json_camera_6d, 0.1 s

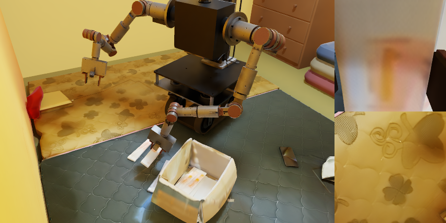R -467 -182 1773, -20 91 36, -98 -19 -7, 72. L -61 218 1621, -29 67 69, -82 -54 17, 51. Camera 1210, 0 -83 -56
{"right": {"position": [-0.467, -0.182, 1.773], "rotation": [-0.008, 0.369, -0.929, -0.979, -0.192, -0.068], "gripper": 0.072}, "left": {"position": [-0.061, 0.218, 1.621], "rotation": [-0.485, 0.514, -0.708, -0.823, -0.541, 0.171], "gripper": 0.051}}

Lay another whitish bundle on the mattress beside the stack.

{"right": {"position": [-0.467, -0.182, 1.773], "rotation": [-0.008, 0.368, -0.930, -0.979, -0.192, -0.068], "gripper": 0.071}, "left": {"position": [-0.079, 0.222, 1.695], "rotation": [-0.495, 0.504, -0.708, -0.802, -0.578, 0.149], "gripper": 0.045}}
